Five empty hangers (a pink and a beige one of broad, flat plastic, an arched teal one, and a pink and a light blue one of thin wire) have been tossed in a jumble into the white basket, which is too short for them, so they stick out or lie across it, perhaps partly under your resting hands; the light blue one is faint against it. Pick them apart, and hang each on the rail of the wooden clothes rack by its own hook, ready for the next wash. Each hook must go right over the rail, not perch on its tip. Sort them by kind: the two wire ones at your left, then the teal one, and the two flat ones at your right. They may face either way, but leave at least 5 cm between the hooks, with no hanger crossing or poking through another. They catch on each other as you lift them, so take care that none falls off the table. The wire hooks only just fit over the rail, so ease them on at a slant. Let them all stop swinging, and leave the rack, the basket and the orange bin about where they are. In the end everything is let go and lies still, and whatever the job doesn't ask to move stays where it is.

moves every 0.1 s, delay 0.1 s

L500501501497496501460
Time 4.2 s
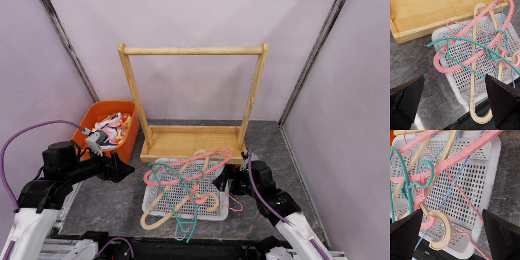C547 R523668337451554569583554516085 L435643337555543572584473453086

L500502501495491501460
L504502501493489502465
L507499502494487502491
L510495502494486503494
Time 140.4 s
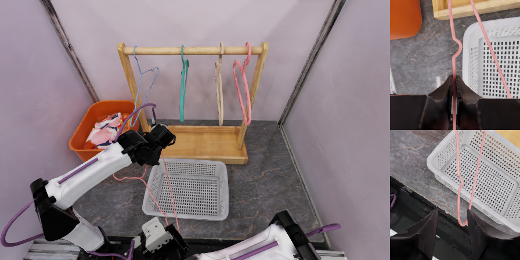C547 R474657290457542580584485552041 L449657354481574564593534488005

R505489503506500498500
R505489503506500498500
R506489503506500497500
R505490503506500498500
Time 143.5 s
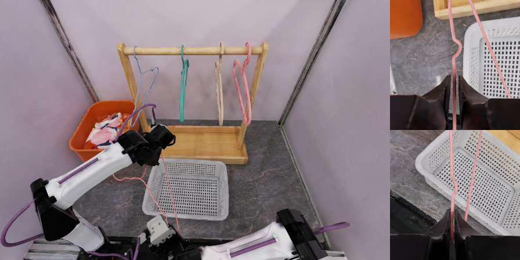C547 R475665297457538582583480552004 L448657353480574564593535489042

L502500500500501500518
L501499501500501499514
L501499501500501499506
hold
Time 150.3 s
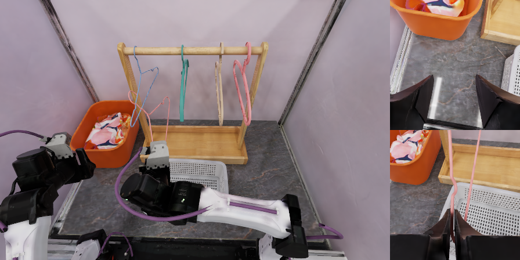C547 R463628339472525593595520523004 L399642335488550586599496516059

R480461519500497519497
R479459519500496520497
R478454526501497522497
R481460520501497520497
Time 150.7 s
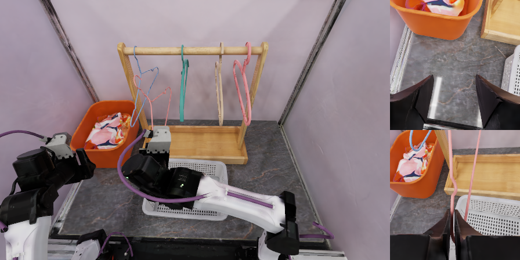C547 R461621347473521594593530520004 L399642335488550586599496516059

R481459520501496521497
R480458521502495522497
R479452527502496525497
R482458520502496522497
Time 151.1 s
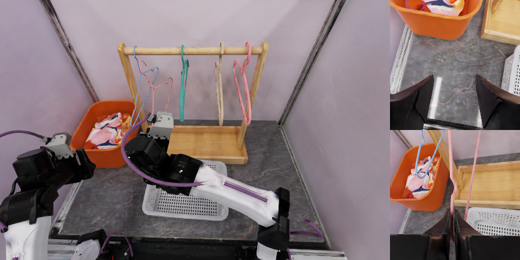C547 R460615356475517595590540517004 L399642335488550586599496516059

R483461522503495520497
R484464524503494518497
R485463530504494518497
R489468537504494515497
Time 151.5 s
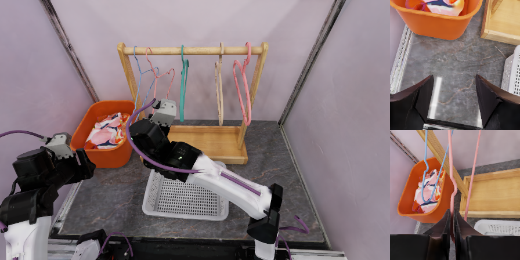C547 R459610365476514596588546515004 L399642335488550586599496516059

R491474536504493511497
R490476530504492510497
R490477523505492509497
R489481513505491508497
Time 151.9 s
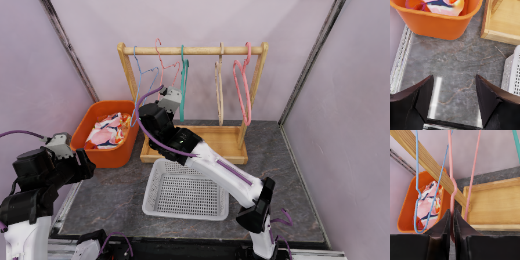C547 R462611379479514597587548512004 L399642335488550586599496516059

R488483507505491508497
R491476500506492510497
R496472498506493510497
R497474497506493510497
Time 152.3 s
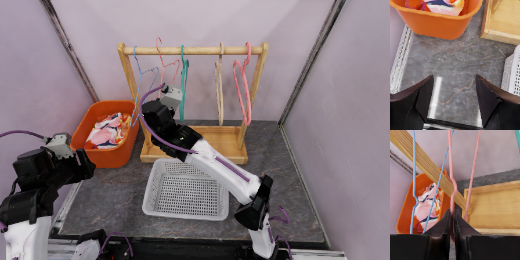C547 R461612380477513597586549514004 L399642335488550586599496516059

R498475496506493509497
R499477496505493509497
R499476496505493510497
R498475496506493510497
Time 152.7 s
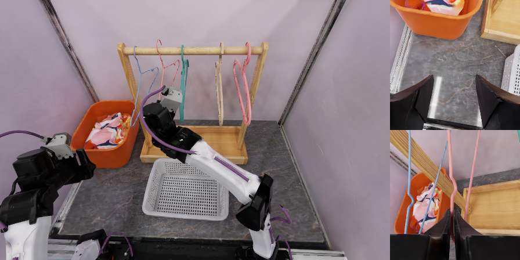C547 R461615381477513596586548514004 L399642335488550586599496516059

R498475496506493511497
R496475494506493511497
R495474493506493511497
R495472492506493511497
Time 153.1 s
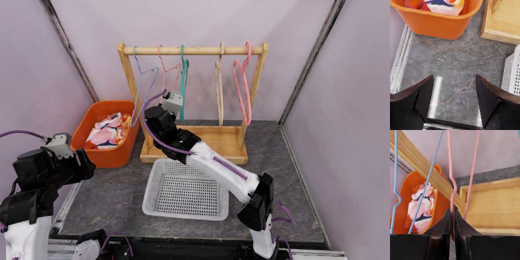C547 R461619383478514596587548513004 L399642335488550586599496516059

R495474492506494510497
R494476492505494509497
R494478492504494508497
R495480492504494507497
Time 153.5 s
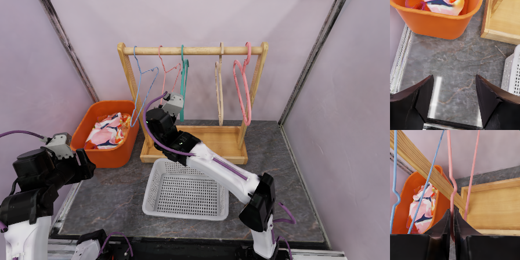C547 R461620383478513597586549513004 L399642335488550586599496516059

R494482491503494507497
R494483491503494506497
R495481491503494506497
R495481491503494506497
